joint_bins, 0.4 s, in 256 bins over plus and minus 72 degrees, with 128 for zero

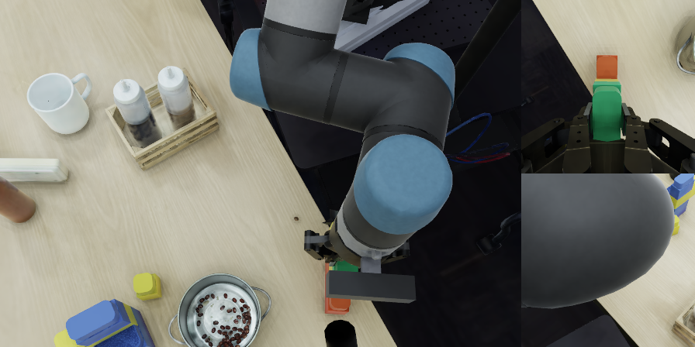R joints -184 -70 116 -136 -90 -14, 528 98 105, 0 0 -100, 17 -99 0, 29. Camera 700 15 754, -38 -9 -92, -23 97 0

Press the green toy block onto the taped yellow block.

128 128 128 128 128 128 0
